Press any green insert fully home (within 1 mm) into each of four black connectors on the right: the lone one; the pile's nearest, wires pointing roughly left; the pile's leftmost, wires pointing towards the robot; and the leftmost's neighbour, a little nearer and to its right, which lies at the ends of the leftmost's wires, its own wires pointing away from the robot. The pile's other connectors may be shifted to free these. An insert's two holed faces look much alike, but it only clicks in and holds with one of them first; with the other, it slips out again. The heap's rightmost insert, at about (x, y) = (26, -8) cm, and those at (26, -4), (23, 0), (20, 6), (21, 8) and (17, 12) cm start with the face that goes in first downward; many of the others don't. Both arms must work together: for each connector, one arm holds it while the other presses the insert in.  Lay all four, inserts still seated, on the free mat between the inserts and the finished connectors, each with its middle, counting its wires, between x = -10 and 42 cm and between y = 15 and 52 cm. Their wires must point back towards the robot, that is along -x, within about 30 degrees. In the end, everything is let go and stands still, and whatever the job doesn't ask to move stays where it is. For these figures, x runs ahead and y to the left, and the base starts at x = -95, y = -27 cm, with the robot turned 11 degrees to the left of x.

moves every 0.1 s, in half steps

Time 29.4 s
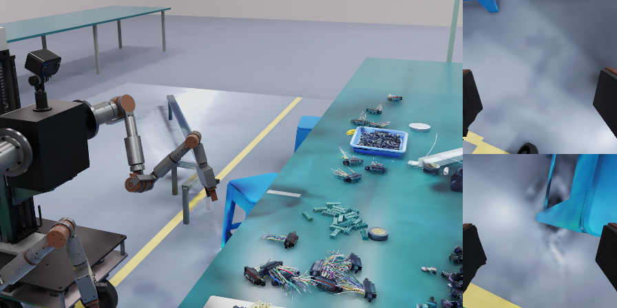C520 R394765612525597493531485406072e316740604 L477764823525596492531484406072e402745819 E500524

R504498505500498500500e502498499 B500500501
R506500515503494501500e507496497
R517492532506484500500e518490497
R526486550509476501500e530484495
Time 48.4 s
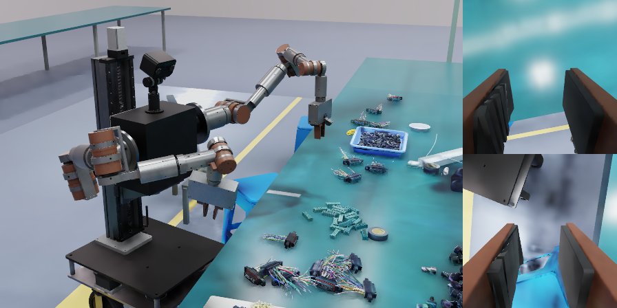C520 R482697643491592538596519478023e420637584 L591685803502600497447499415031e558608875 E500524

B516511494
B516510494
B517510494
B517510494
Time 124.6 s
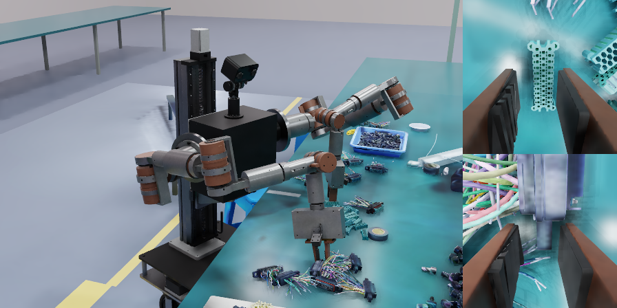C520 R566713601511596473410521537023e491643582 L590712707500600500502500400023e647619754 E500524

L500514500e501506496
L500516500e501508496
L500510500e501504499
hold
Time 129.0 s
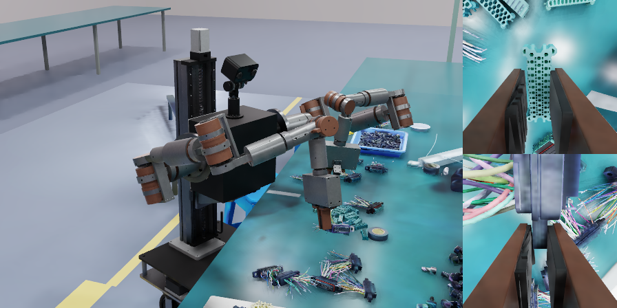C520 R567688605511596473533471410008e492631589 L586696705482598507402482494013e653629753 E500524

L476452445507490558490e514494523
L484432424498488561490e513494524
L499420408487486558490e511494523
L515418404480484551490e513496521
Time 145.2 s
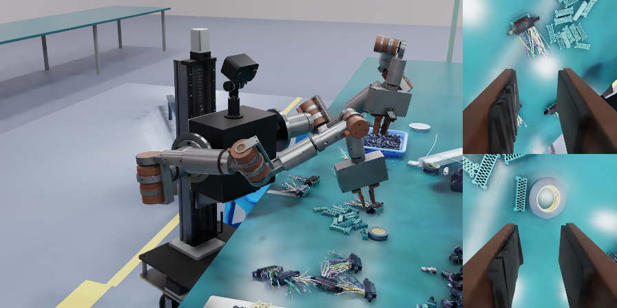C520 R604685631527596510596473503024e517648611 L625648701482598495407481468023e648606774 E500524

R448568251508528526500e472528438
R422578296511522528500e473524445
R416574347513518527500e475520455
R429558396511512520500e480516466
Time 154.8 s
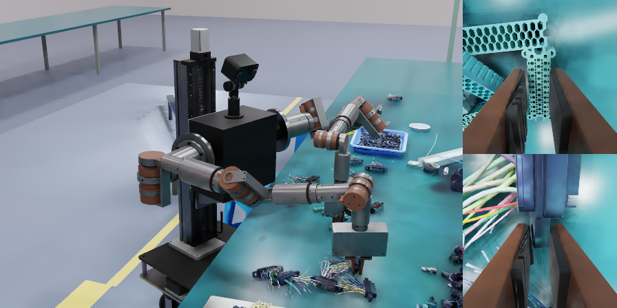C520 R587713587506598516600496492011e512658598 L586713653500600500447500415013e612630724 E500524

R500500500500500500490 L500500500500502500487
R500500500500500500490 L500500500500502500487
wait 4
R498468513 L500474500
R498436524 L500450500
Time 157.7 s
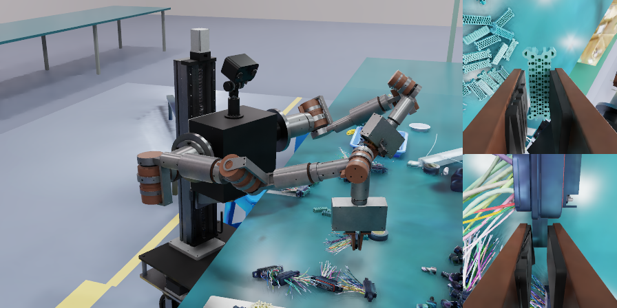C520 R588698595506599516600495492008e513650602 L606665673441575470433434467013e658621770 E500524

hold
hold
hold
hold
R507496499500500497492e500494503
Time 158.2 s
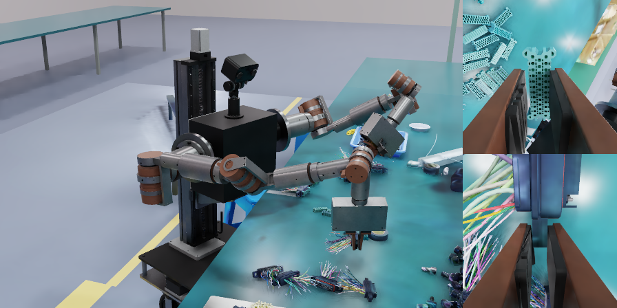C520 R588698595506599516600495492008e513650601 L606665674441575470433434467013e659621771 E500524

R530484496494496486492e497494497
R554466495488490473492e490494487
R572448502485486462492e482492479
R582434518484480455492e475490471
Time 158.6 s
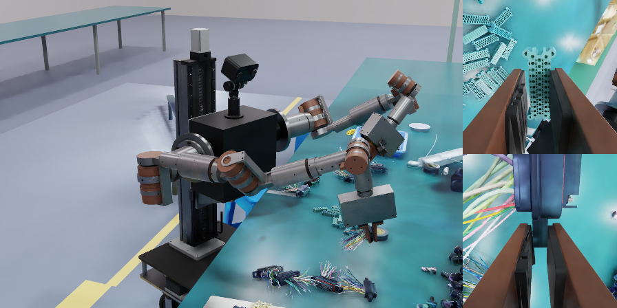C520 R601690596527596510596472502008e510649599 L606665674441575470433434467013e659621771 E500524

R582428543484474452492e471490467
R569432573489470452492e468490464
R548446601493466456492e462488461
R521466622500464463492e461486463
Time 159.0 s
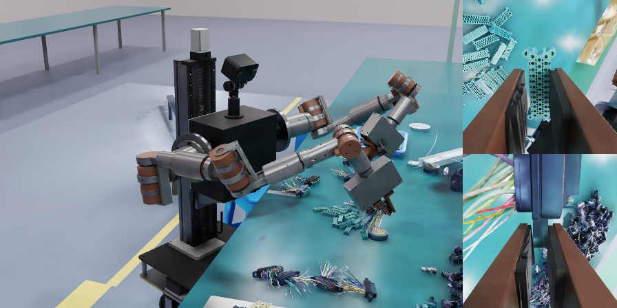C520 R615677615556581515577442525008e503647591 L606665674441575470433434467013e659621771 E500524

R493488636507464473492e459486464
R469510634513468482492e459484467
R451524627518474490492e462486470
R439532607520478497492e465488473
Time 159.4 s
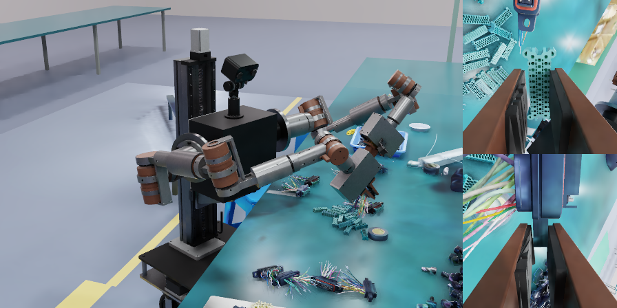C520 R609678641561571535563430533008e496644585 L606665674441575470433434467013e659621771 E500524

R441532583518484502492e471490478
R453526557514490503492e478492486
R471516531508496503492e486494491
R490508510e494498497
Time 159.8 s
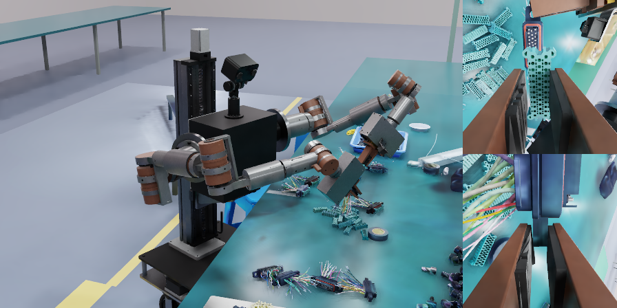C520 R599684654556568547562427530008e491642582 L606665674441575470433434467013e659621771 E500524

hold
hold
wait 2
L486518491e496500490
L461550480e490500479
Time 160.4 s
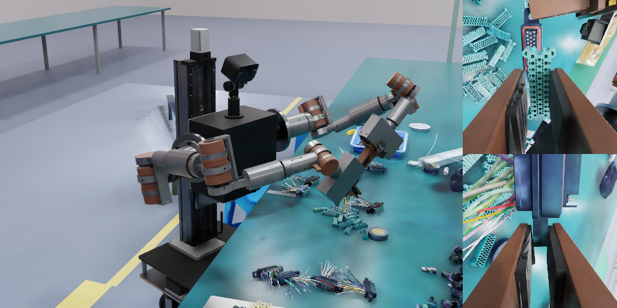C520 R599684654556568547562427530008e491642582 L604667672441575469433433467013e658621770 E500524

L456558481e488500476
L479532493e493500487
L496508499
hold
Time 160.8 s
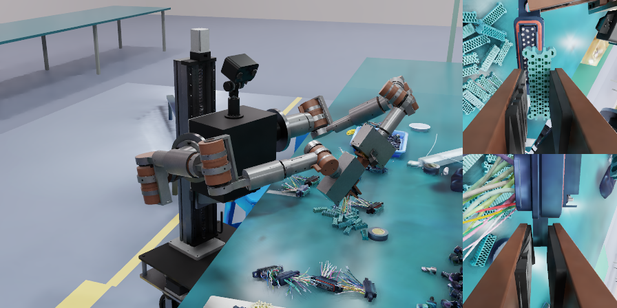C520 R599684654556568547562427530008e491642582 L599673670441575470432434468013e657621767 E500524

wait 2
L504506493e500506494
L513518482499500501490e503516486
L513522479e503518486
L504514490e501510493
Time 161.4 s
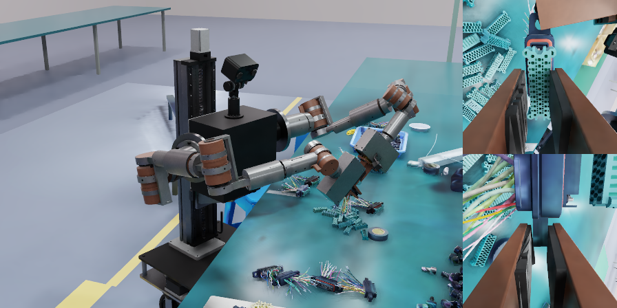C520 R599684654556568547562427530008e491642582 L601676668440574469433433468013e657623766 E500524

L500504497
hold
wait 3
L499502501e503502503
L493506501e501504501
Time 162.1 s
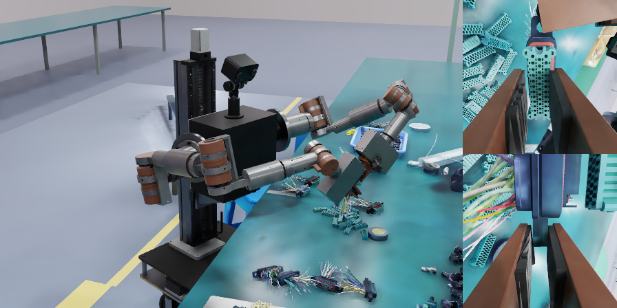C520 R599684654556568547562427530008e491642582 L601676667441574469433433468013e657624765 E500524

L493506501e501502501
L496504501e501500501
hold
hold
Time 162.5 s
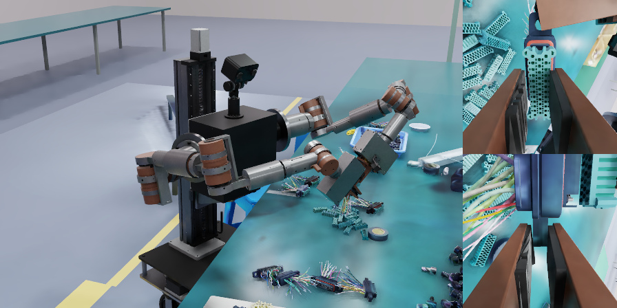C520 R599684654556568547562427530008e491642582 L600677667440574469433433468013e657624765 E500524

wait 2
L494510497e503506497
L483530494e502512490
L480534494e500510492
L487518498e500504494
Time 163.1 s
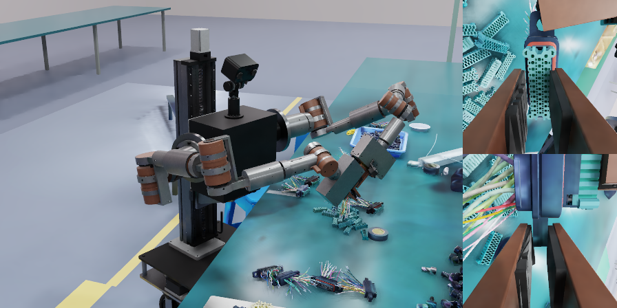C520 R598685653556569546562429532008e491643582 L598680666441574468433433468013e658625764 E500524

L497506500
R501494501
R501494501
R501496501
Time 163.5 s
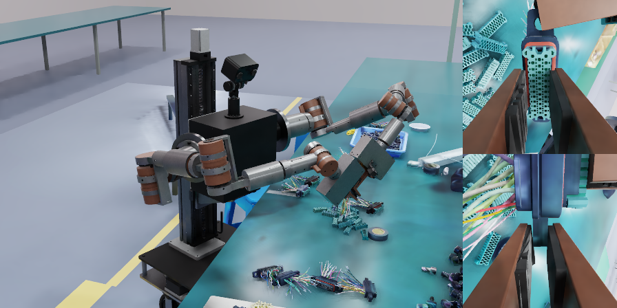C520 R599685653556569547562428531008e491643582 L597681666440574468433432469013e658625764 E500524

hold
hold
L500502500500500500514
L500502500499500501513
L501504501500500500506
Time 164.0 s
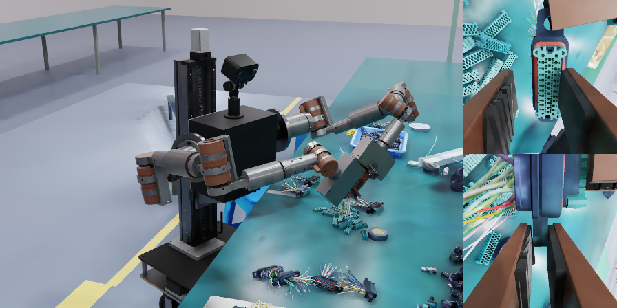C520 R599685653556569547562428531008e491643581 L598682666441574468433433468026e658626764 E500524

L499502501
hold
hold
L513478507499500507500
L524458513494500514500
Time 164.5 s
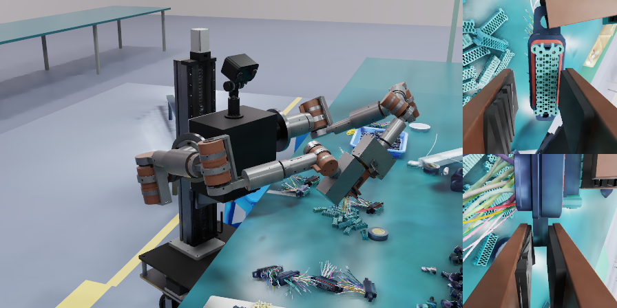C520 R599684654557568547562428530008e491642582 L599679667438572468435430469026e659627765 E500524

L515472507496500510500e522528517
L507492501e511520503
hold
hold
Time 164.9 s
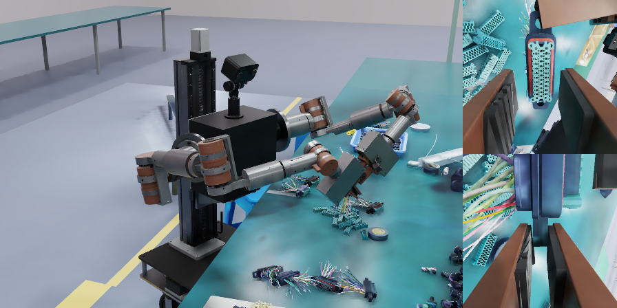C520 R599684654557568547562427530008e491642582 L601677668436570467437428470025e661630767 E500524

hold
L500500500500500500474
L500500500500500500474
L500500500500500500494
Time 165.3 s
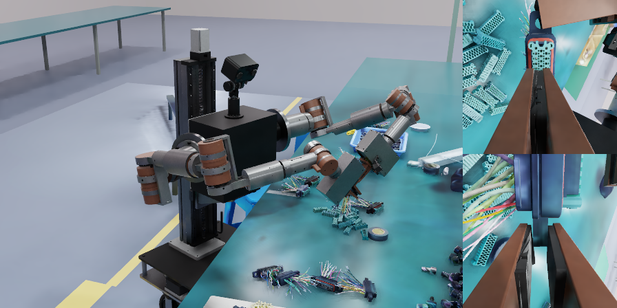C520 R599684654557568547562427530008e491642582 L601677668436570467437428470000e661630767 E500524

hold
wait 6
L490512496e497502494
L472530488e495506483
L468534487e493508482
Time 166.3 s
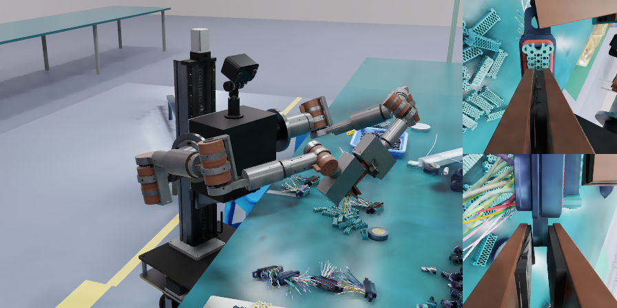C520 R599684654556568547562428531008e491642582 L597680666436569467438428470000e661630765 E500524

L483518494e496504490
L496506499
R501496501 L499502501
R501496501
R501496501
R501496501
R501496501
R501496501
R503496500
R503496500 L531476520506502486540
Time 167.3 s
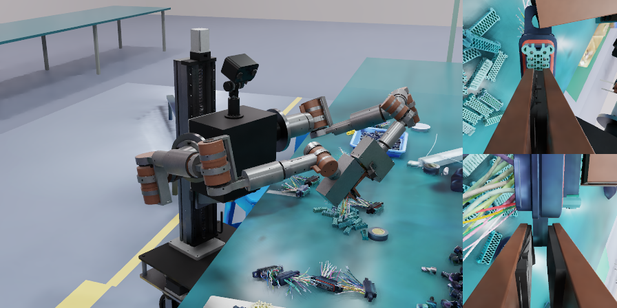C520 R598685653556569546562428532008e491643581 L597681665436569467438428469000e661631764 E500524

L566450542510504473540
L577436545512502469534
L579436543513502470510e481460513
L579436543512502469500e480466508
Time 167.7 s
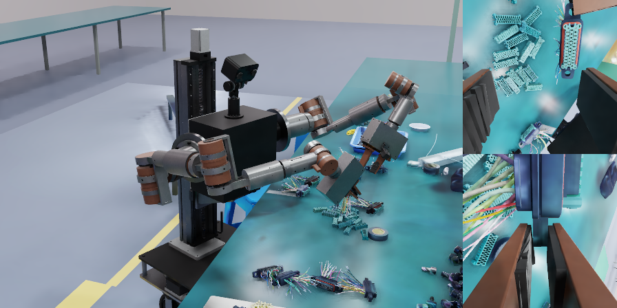C520 R599684654556568547562428530008e491642582 L613669677454586478421449465050e656619768 E500524

L576438543510502470500
L576438546512502472500
L577438545513502470500
L577436545512504469500
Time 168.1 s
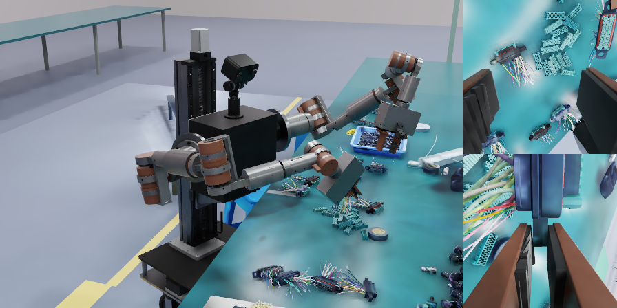C520 R599684654556568547562428530008e491642582 L630657687473596488412471463050e650611769 E500524

L577438545512504469500
L544464524506500483500
L508490503
hold
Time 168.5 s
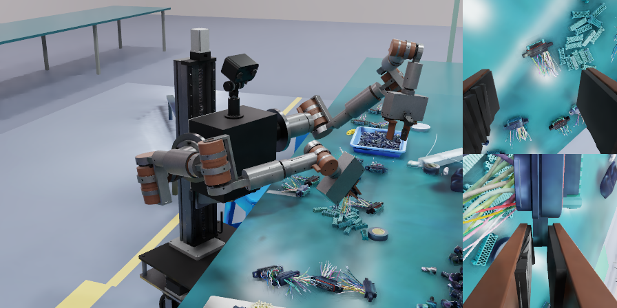C520 R599684654556568547562428530008e491642582 L638650692484598492409482463050e646607768 E500524

hold
R500502503e501500501
R503504511501502504492e510500507
R507506521506506511492e522500517
R510510530508510517492e531500526
R510512538507514521492e539500534
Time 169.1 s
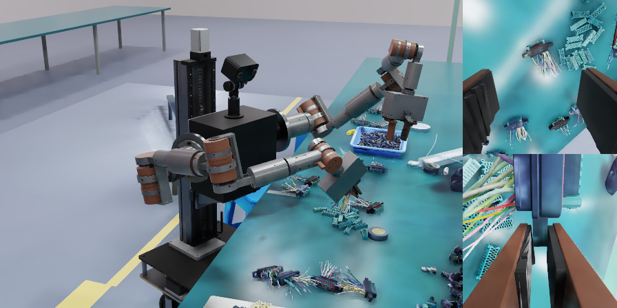C520 R600685658553571547571433522008e496642586 L638650692484598492409482463050e646607768 E500524

R511514548508518526492e545500543
R511516557511520528492e549502550
R508518562511522531492e550502557
R504522569510524533492e553502566
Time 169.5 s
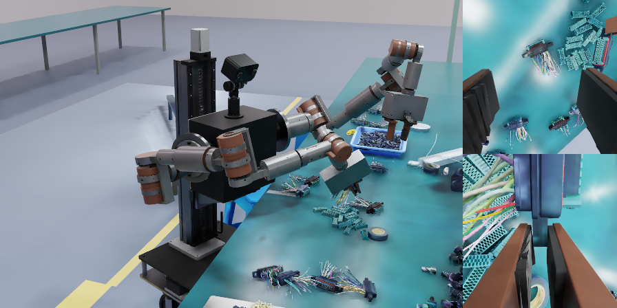C520 R602688670544578544586450504008e506642597 L638650692484598492409482463050e646607768 E500524

R499524574510526535492e553504571
R496524576508530537492e552506575
R491524579505532537492e549506581
R485524579505530537492e543506581
